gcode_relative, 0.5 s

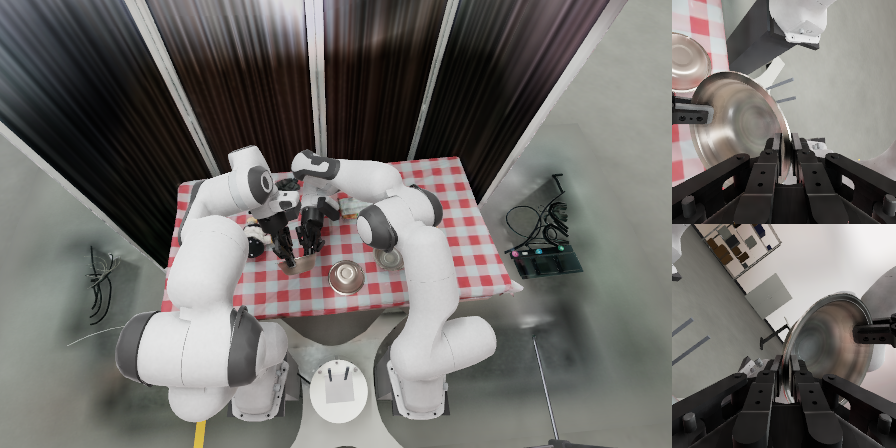R 304 89 203, -100 6 3, 6 57 82, 8. L 248 132 303, -58 -31 -76, -80 4 59, 9. Camera -151 5 1264, 47 0 -88, -1 -100 0

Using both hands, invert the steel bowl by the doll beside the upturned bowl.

T1 G91 G1 X8.1 Y0.7 Z-0.4 A0.0 B0.1 C0.1 S30.5
T2 G91 G1 X1.3 Y-0.5 Z-0.4 A0.0 B0.0 C0.0 S0.3
